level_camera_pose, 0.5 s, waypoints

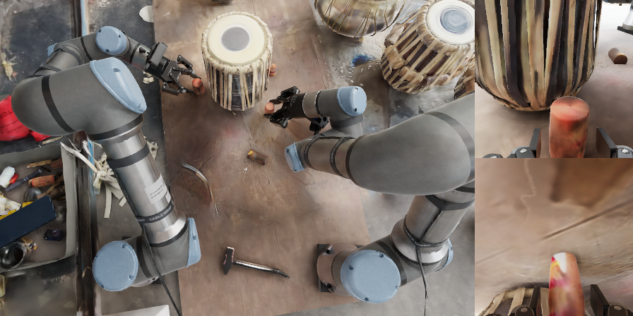R 99 944 422, -62 74 26, -38 1 -93, 51. L -160 958 519, 87 35 -35, -38 0 -93, 56. Camera 989, -1 97 26, 100 1 0
R525736355438574526462501407051 L460740380587535465462500407056

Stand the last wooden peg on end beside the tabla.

R528722349452585521461501408064 L434719378586542472469499405057
